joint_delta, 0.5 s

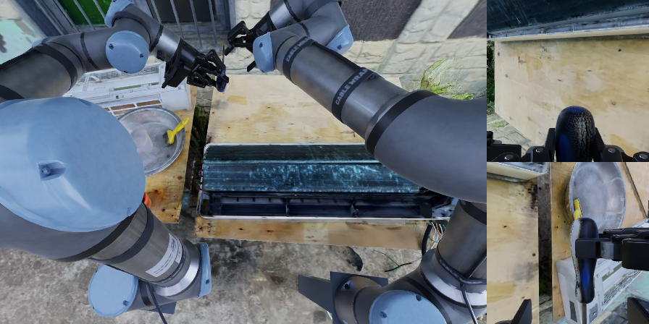R joints -60 -121 -77 -49 130 -147, 641 109 263, -6 70 -71, -6 71 70, 88. L joints -73 -103 -99 -78 47 -168, 588 153 229, 7 -68 -73, -12 72 -69, 36. Camera 77 3 761, 41 9 -91, 11 -99 -5

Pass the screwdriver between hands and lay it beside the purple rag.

R500500500500500500501 L651512454566641729464
